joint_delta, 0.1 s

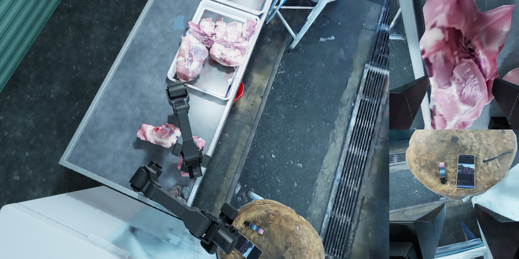R joints -11 94 90 -52 0 0, 412 -267 228, 55 -11 -83, -19 -98 0, 46. L joints -55 93 63 -61 1 35, 157 -37 74, -2 1 -100, -100 -1 2, 86. Camera 197 -86 1082, -8 18 -98, 92 39 0

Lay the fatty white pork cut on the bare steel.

R500500500500500500501 L500501504493498497500
